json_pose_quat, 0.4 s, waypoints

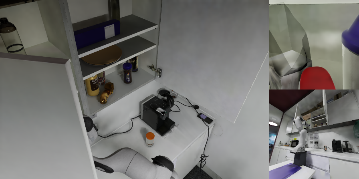R 476 351 778, 88 27 -38, 29 -96 0, 38. Camera -359 496 1584, 58 -49 -64, -65 -76 0
{"arm": {"position": [0.476, 0.351, 0.778], "rotation": [0.082, -0.823, -0.118, -0.549], "gripper": 0.038}}

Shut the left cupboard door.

{"arm": {"position": [0.429, 0.338, 0.800], "rotation": [0.076, -0.822, -0.118, -0.552], "gripper": 0.039}}
